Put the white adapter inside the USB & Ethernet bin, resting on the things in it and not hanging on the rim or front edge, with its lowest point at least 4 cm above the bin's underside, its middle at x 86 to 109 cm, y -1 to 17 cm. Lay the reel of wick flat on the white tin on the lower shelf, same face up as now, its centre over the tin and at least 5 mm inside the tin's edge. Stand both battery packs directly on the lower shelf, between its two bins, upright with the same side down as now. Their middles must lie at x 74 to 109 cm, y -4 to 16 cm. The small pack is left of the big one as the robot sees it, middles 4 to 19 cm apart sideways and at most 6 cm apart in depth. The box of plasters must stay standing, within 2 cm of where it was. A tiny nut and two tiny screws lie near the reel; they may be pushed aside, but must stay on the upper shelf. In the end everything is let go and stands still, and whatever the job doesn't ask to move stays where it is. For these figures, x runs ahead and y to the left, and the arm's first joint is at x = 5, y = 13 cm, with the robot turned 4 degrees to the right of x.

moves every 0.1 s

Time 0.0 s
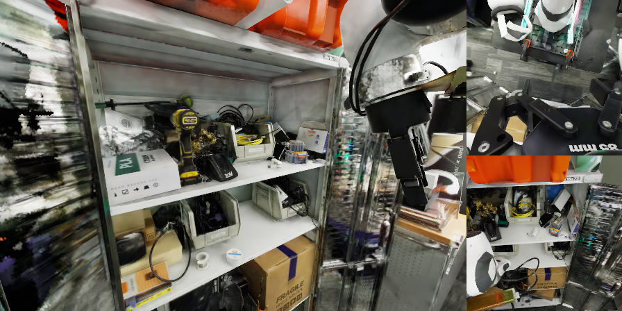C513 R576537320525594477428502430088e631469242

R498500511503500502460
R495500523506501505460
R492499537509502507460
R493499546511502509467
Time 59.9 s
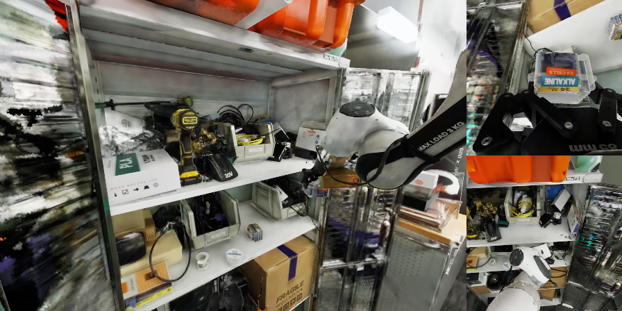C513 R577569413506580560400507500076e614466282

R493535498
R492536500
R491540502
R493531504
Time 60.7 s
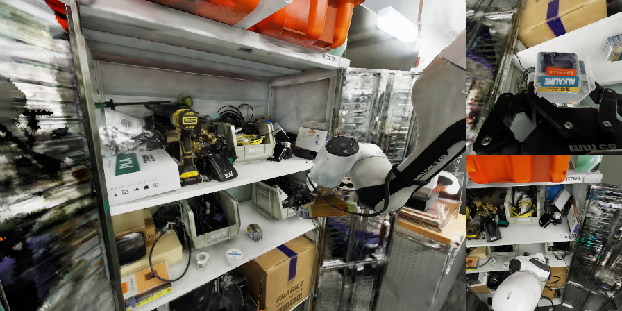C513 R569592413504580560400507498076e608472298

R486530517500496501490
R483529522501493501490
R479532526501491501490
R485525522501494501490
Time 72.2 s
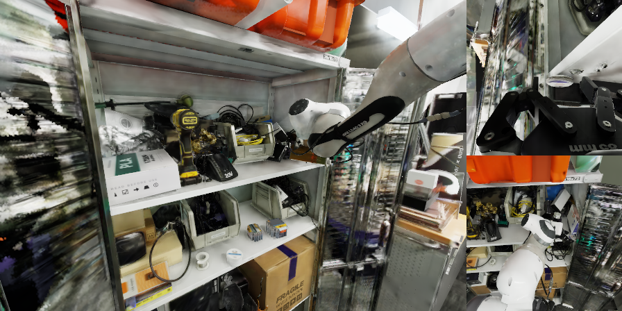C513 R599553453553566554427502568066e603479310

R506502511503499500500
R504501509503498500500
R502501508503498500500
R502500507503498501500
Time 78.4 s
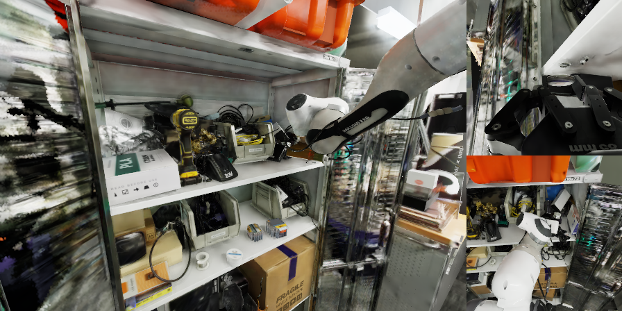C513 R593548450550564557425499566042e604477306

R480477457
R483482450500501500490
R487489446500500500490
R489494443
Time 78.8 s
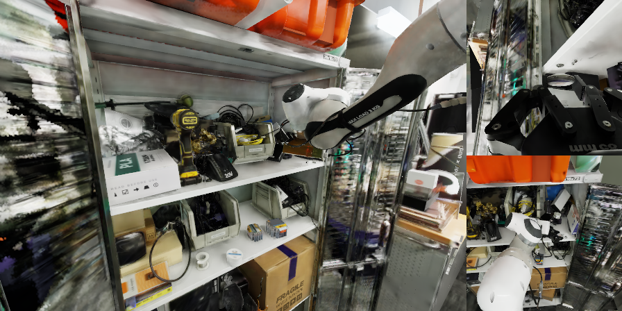C513 R585544439549565558423500564042e605472298

R494496453
R494498453501500499490
R493501453502499499490
R491503449502498499490
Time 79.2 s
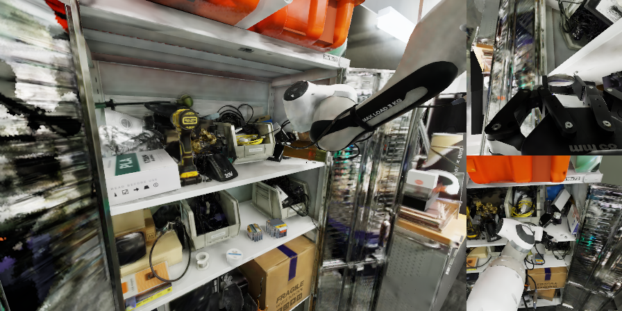C513 R582545427547566558422500563042e607469290

R493501458502499499490
R490505462503497498490
R487510465503496498490
R482516464503495499490
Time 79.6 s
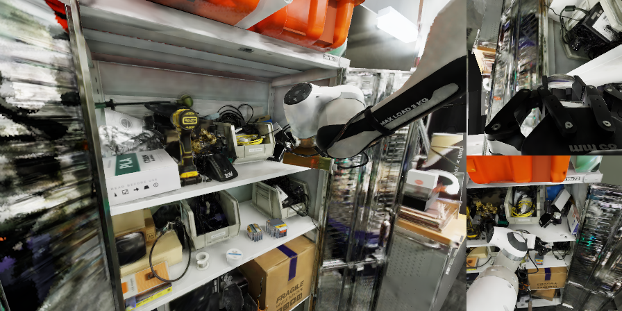C513 R577549417545566560420501560042e609467283

R485513472503496499490
R484516476504495499490
R481519481504493500490
R477525481504492500490
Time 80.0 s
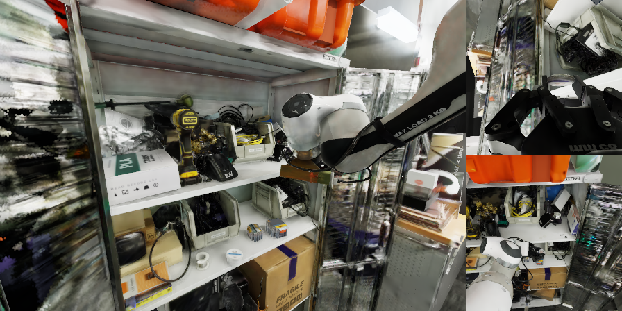C513 R572555410542566562417501555042e609466281

R482520485503494500490
R481521486503494500490
R478524488503493500490
R474529488504492500490
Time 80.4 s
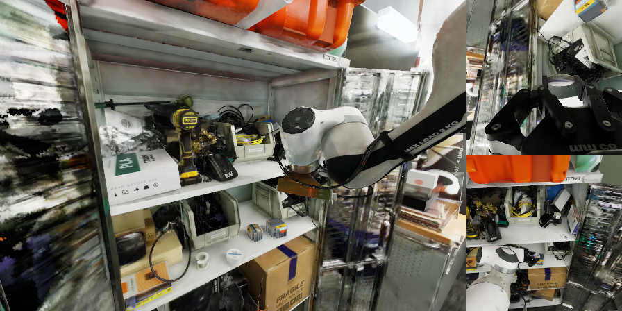C513 R565564405536566566412501547042e608467281

R478524491503494500490
R477526490503494500490
R475527491503493500490
R472530489503492500490
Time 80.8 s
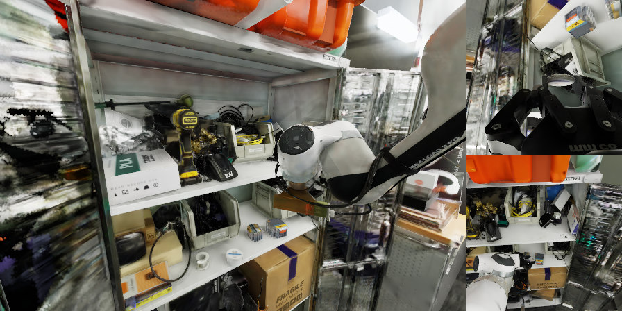C513 R558573401531566569409501541042e606467284

R477525492503494500490
R476526491503493501490
R474527491503492501490
R471531489503492501490
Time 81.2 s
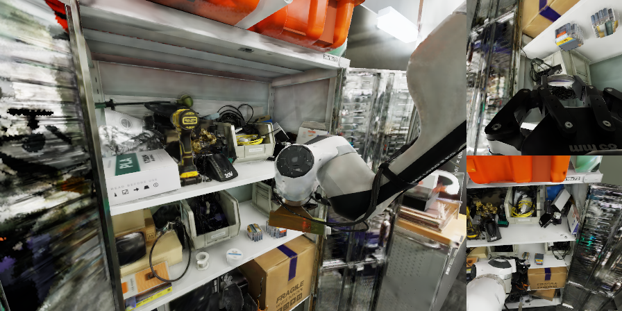C513 R552581397527565571406501534042e603469286

R476525492502494501490
R473525493502494501490
R470526494502493501490
R465529495503492502490
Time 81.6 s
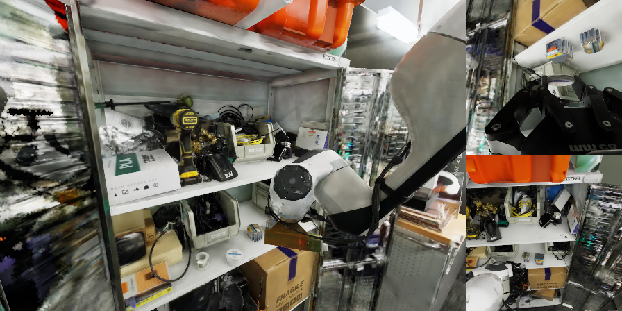C513 R546590393522566572404502528042e599470290

R470523498503493502490
R466523501503493502490
R461523504503493502490
R455525504503492502490
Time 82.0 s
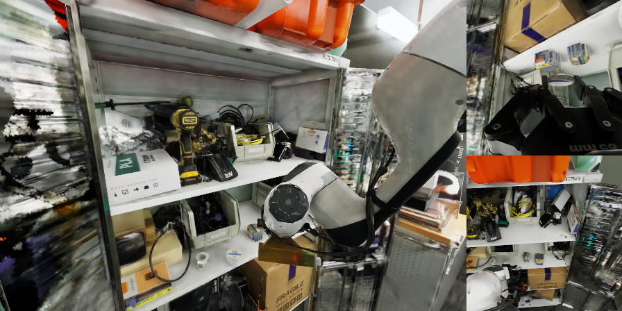C513 R539598391516565574402502520042e595473295

R461521505502494502490
R459520507502494502490
R456519510502494502490
R451520512503493502490
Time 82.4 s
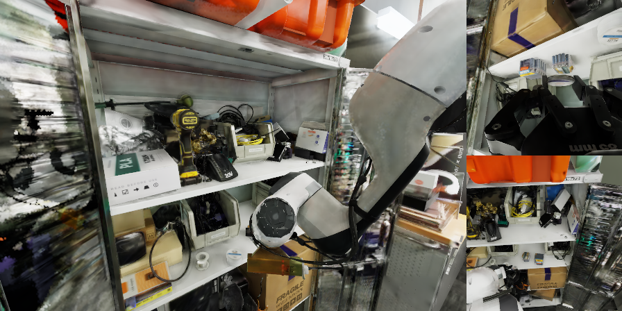C513 R529604390512566575401502513042e589477300

R458516511503495503490
R457517512502495503490
R455517513502495502490
R451517514502494502490
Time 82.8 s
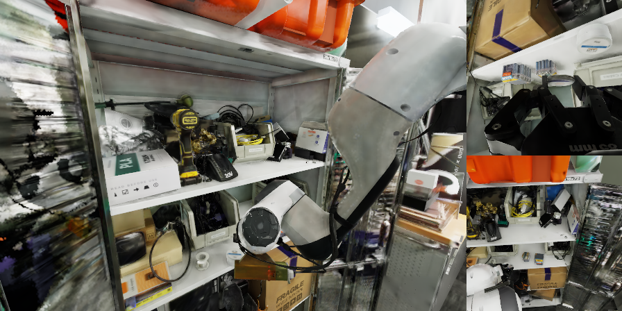C513 R518610392507566575400502508042e584483304

R451520514502494502490
R456521514502495501490
R465518513502496501490
R473517513502497501490
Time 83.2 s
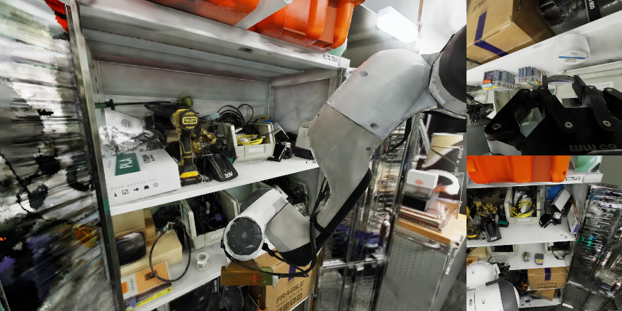C513 R508616393503566575400501503042e578489309

R479515512503497501490
R483510511503498501490
R486509510503499501490
R488508509502499502490
